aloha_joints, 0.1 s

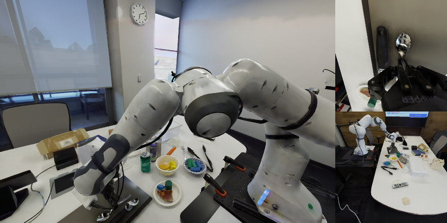R joints 61 66 -22 -83 28 131 106, 467 419 35, -15 -14 -98, 97 18 -18, 10. Camera -1 556 657, 68 -65 -34, -68 -73 4
[1.056, 1.156, -0.381, -1.449, 0.486, 2.283, 1.844, 0.11]

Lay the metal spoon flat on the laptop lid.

[1.055, 1.158, -0.380, -1.447, 0.488, 2.284, 1.843, 0.29]
